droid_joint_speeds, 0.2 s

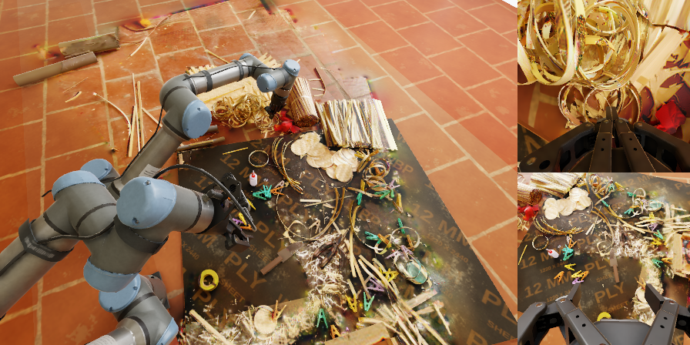R joints -72 -55 -110 -78 82 15, 379 -278 429, 48 2 -88, 2 -100 -1, 88. L joints -76 -150 -41 -90 99 -87, 802 328 25, -22 11 -97, 97 17 -20, 2. Camera 311 -507 1051, 23 47 -85, 89 -45 0

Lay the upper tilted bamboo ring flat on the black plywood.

[0.00, 0.00, 0.00, 0.00, 0.00, 0.00, 0.00, -0.03, 0.14, 0.01, -0.15, -0.01, -0.03, 1.00]
